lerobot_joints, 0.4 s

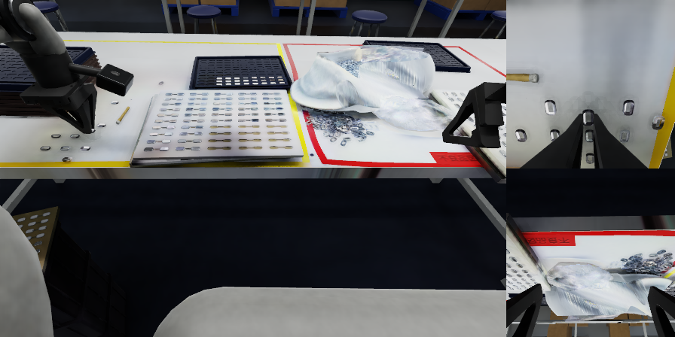R joints 59 91 126 -126 34 -66 -99, 321 -246 107, 56 3 -83, -1 100 3, 89. L joints -76 85 -64 -109 5 15 -82, 436 359 24, 1 -1 -100, -100 -1 -1, 8. Torso joints 321. Base. Camera 62 59 302, 70 -1 -71, 0 -100 2
{"right_j1.pos": 59.1, "right_j2.pos": 91.5, "right_j3.pos": 126.2, "right_j4.pos": -126.1, "right_j5.pos": 33.8, "right_j6.pos": -66.0, "right_j7.pos": -99.3, "right_grip.pos": 99, "left_j1.pos": -75.7, "left_j2.pos": 84.6, "left_j3.pos": -63.6, "left_j4.pos": -108.5, "left_j5.pos": 4.7, "left_j6.pos": 14.6, "left_j7.pos": -81.8, "left_grip.pos": 9, "t1.pos": 320.8, "forward.pos": 0.0, "left.pos": 0.0, "turn_left.pos": 0.0}

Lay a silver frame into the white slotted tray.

{"right_j1.pos": 59.1, "right_j2.pos": 91.5, "right_j3.pos": 126.2, "right_j4.pos": -126.1, "right_j5.pos": 33.8, "right_j6.pos": -66.0, "right_j7.pos": -99.3, "right_grip.pos": 99, "left_j1.pos": -79.8, "left_j2.pos": 82.6, "left_j3.pos": -63.0, "left_j4.pos": -112.9, "left_j5.pos": 5.8, "left_j6.pos": 22.4, "left_j7.pos": -85.2, "left_grip.pos": 8, "t1.pos": 320.8, "forward.pos": 0.0, "left.pos": 0.0, "turn_left.pos": 0.0}
